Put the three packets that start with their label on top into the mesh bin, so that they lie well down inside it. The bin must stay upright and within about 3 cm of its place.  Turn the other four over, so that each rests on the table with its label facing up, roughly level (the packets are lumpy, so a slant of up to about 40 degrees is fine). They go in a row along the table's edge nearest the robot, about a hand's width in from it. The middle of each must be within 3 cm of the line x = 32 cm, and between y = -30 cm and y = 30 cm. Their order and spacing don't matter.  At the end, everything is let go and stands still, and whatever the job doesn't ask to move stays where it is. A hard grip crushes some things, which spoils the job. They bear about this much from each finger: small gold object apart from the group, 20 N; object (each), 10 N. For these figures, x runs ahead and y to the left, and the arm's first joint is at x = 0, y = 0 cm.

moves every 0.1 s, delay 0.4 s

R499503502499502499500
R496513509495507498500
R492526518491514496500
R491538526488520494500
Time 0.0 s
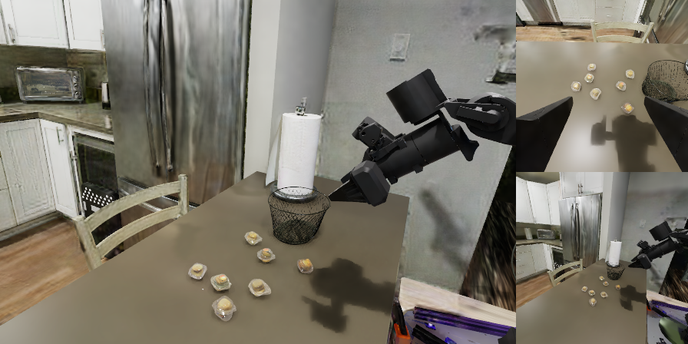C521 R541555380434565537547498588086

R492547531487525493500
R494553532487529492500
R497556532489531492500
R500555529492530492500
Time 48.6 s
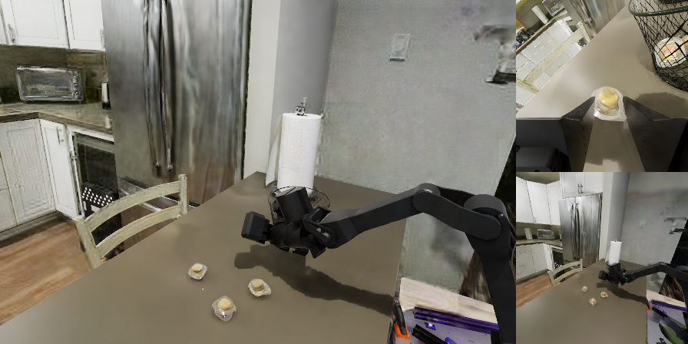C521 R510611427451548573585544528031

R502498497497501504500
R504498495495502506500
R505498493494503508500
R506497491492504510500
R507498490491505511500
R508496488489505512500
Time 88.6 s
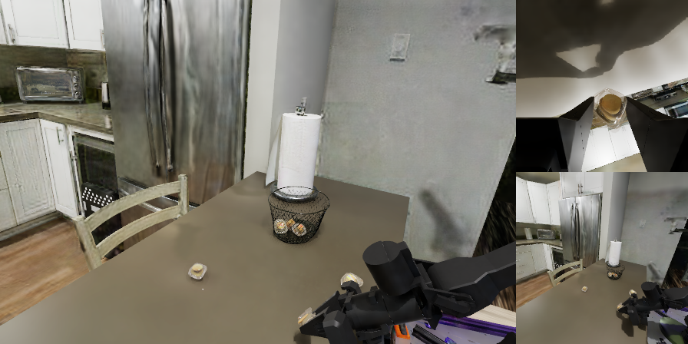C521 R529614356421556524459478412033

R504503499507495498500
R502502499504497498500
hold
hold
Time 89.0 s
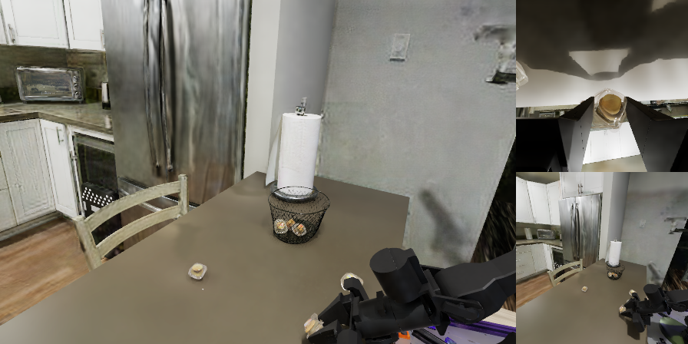C521 R532616355421557524469497405033

hold
hold
hold
hold
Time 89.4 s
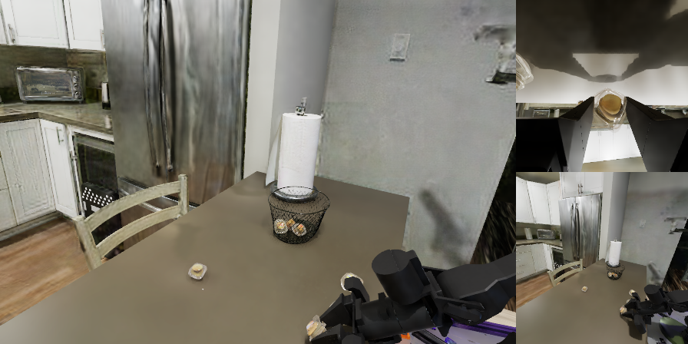C521 R533617355422557524471501404033

R500502500
R500503500
R501505500
R500505500
R500505501
R500505500
R501503500500500500531
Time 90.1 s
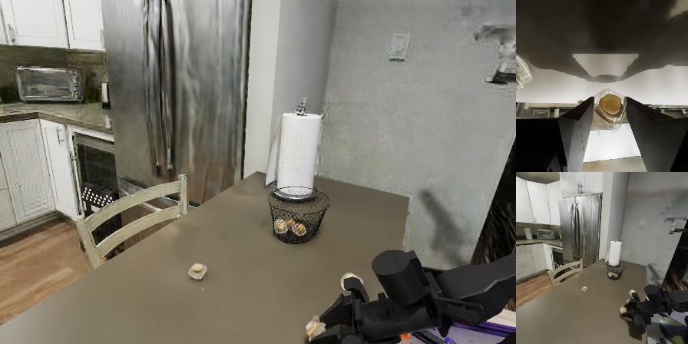C521 R533617355421557524471500404033

R500501500500500500531
R500501500500500500519
hold
hold
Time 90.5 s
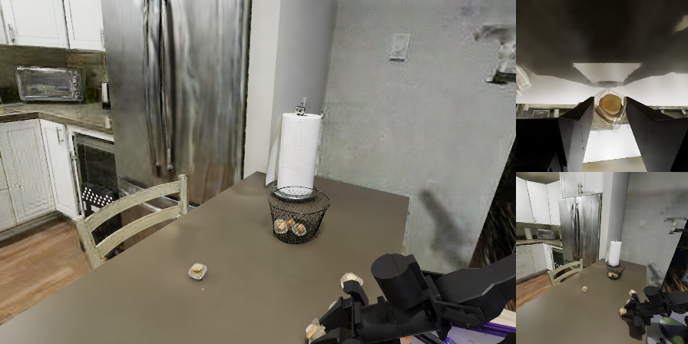C521 R533619355421557524471501404045

hold
hold
hold
hold
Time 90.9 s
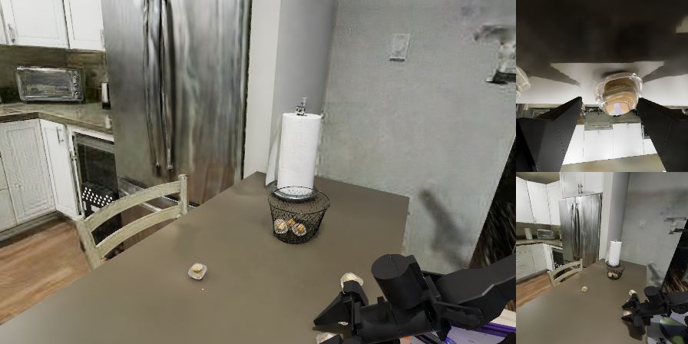C521 R532619355421556524471500404064

hold
hold
hold
R499499500500500499500
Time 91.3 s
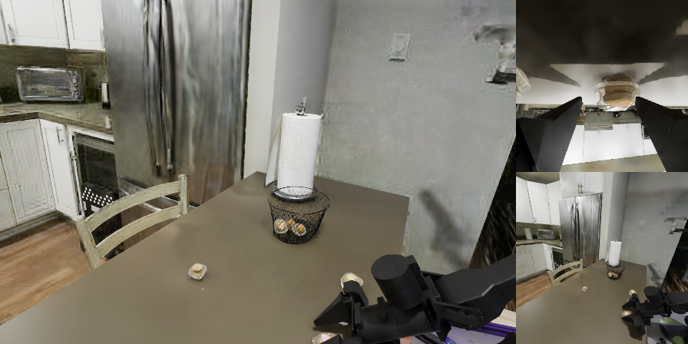C521 R532619355421557524471500404064

R496495501500501497500
R492488502499501495500
R489483501498501492500
R490480501498501490500
R493477502498501490500
R496476502498501490500
R498477500498500491500
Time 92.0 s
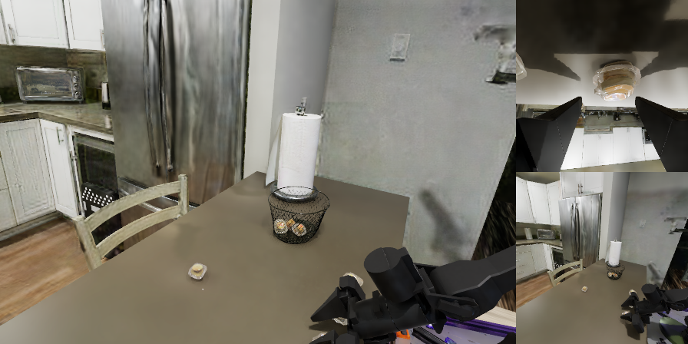C521 R530615355425562524471501404064

R500482500498500493500
R501489499499500496500
R500496500
hold
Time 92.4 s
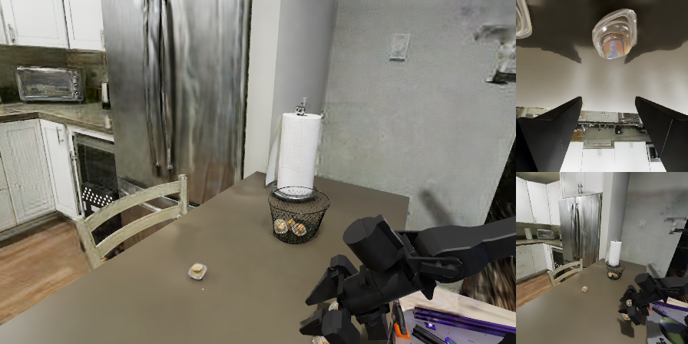C521 R527606356435572523470503405064

hold
hold
hold
R498499501
